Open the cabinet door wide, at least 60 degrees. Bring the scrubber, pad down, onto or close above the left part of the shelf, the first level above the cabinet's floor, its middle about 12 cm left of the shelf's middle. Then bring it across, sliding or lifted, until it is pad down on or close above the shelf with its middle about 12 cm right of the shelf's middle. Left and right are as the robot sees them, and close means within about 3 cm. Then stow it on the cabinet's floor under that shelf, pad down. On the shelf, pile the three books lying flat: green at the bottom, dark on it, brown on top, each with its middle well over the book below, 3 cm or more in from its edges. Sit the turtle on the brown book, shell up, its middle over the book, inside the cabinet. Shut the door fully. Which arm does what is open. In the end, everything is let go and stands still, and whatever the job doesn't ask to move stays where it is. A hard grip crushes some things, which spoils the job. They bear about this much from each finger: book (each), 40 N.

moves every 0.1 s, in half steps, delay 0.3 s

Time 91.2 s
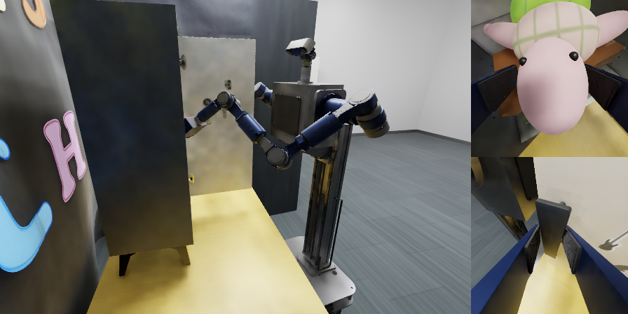C520 R508557558554555436424500435029e476583607 L425573473423563510523512597084e532570433

R523504398501538502500e506498466 L630486487516496507500
R516504395501536502500e505492457 L638502481520494509500
R508502393501536502500 L624518447511496498500
R501502392499538503500 L610522415500498488500e533532469
R493502395499538503500 L592522393491500482500e519510461
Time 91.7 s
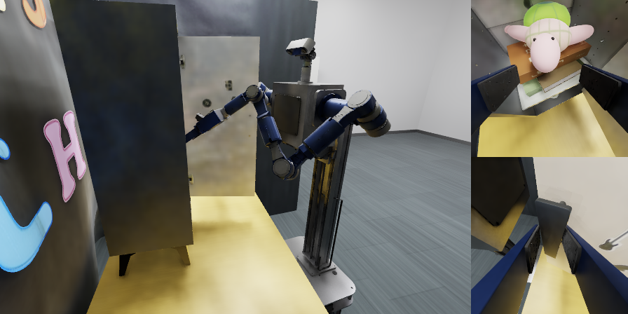C520 R513557539537555425410500456029e478584601 L447564471420558513520506598084e537578430

R485502397501536502500 L580526384487502478500
R476502398501536502500 L577522379486502476500
R471502396501538502500 L579522378486502476500
R461502400501538502500 L576520382485502479500
R455500401500538500500 L574520386485502479500
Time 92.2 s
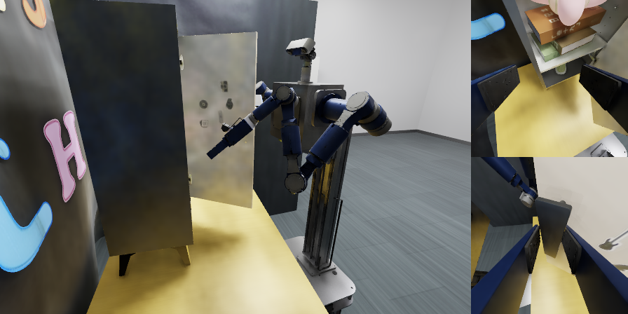C520 R511558507505555417400500494029e482580583 L478571446428568511519505598084e545585418

R449500407500538500500 L554514414491502485500
R441500409501538502500 L537510441494500490500
R435500415501538502500 L519506473497500495500
R428502419501538502500 L505502492
R421502426500538500500 Le509494480
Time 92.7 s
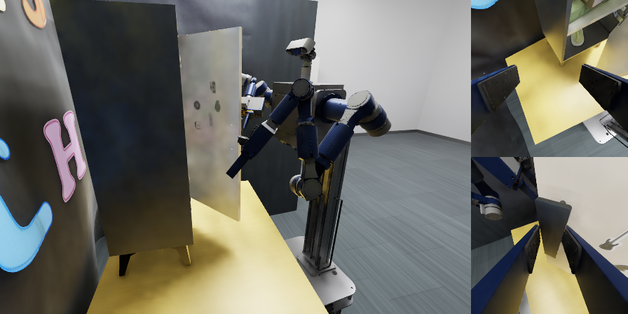C520 R498558481476555420404500529029e487574569 L495576419441581503523513597084e550582405

R416498429500538500500 Le512494477
R412500439500538500500
R409500445500538500500
R427500460500530500500
R447500474501522502500
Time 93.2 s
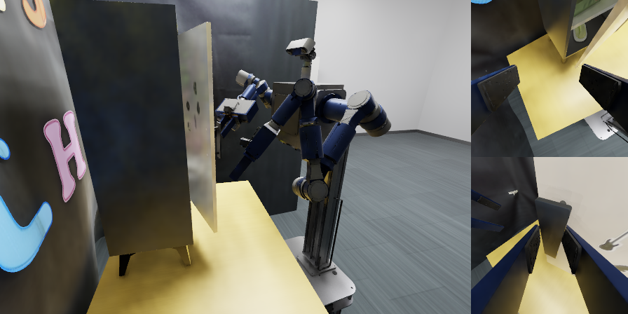C520 R480558463452555432418500558029e492566558 L497577416443582502523513596084e552581401

R463500485500516500500 Le509494480
R473500490500512500500 Le509492480
R481500492500508500500
R486502497
R487502498502504499500
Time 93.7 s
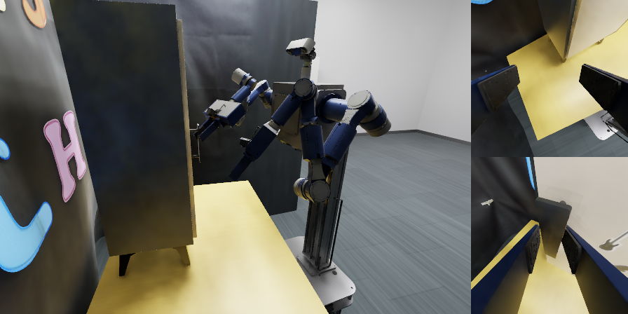C520 R462558453436555446436500577029e497557550 L496577416442582502523513596084e553581399

R486500497502506499500e513494490
R492500498
Le504496488
Le505496490
hold
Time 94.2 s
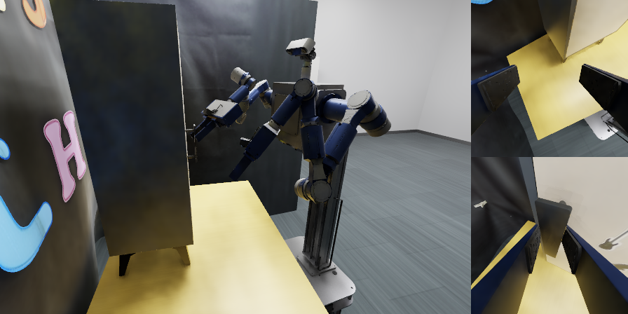C520 R459558452434556450440500580029e498555548 L496577416443582502523514596084e553581398

hold
R499498498498500501523
R499498498498500501523
R500500500500500500509
hold
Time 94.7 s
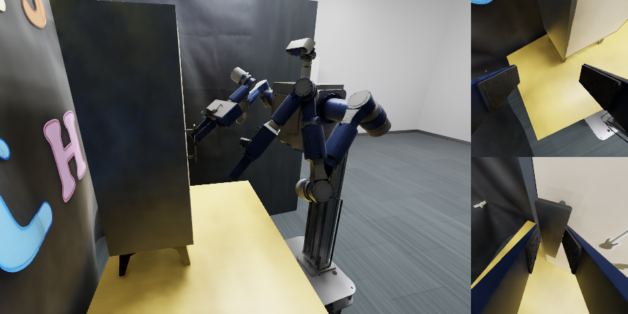C520 R459557452434556450440500580036e499555548 L496577416442582502523513596084e554580397

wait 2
R518484515
R538468529
R558454542
R570444551500498500500
R561450543
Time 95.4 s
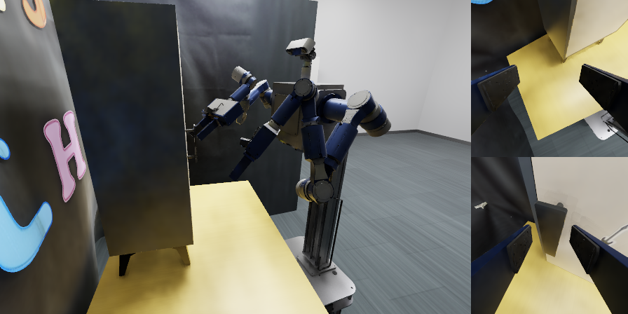C520 R461556454433556450440500580052e499555548 L496577416443582502523513596084e554580397

R547460535
R525480518
R507494503
hold
hold
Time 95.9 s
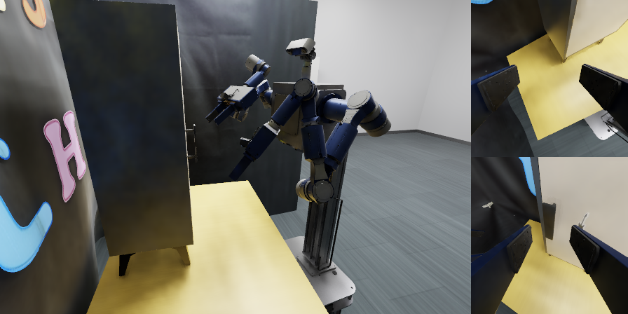C520 R475544465434556450440500580052e500551547 L496577416442582502523514596084e554580397

hold
hold
hold
hold
hold
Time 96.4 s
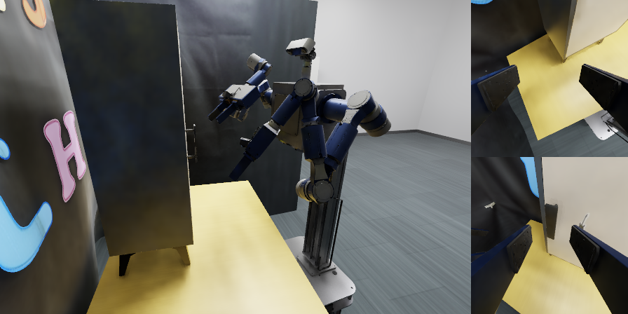C520 R476544464434555449439500579052e500551546 L496577416442582502523514596084e554580397

hold
hold
hold
hold
hold
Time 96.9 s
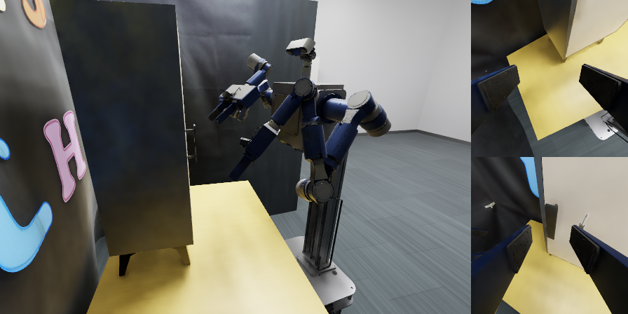C520 R476544464434555449439500579052e500551546 L496577416442582502523514596084e554580397

hold
hold
hold
hold
hold
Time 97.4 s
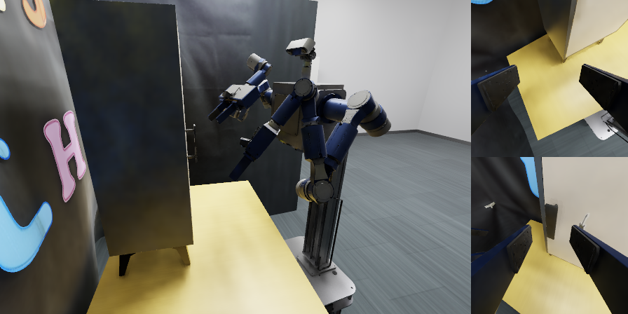C520 R476544464434555449439500579052e500551546 L496577416442582502523514596084e554580397

done
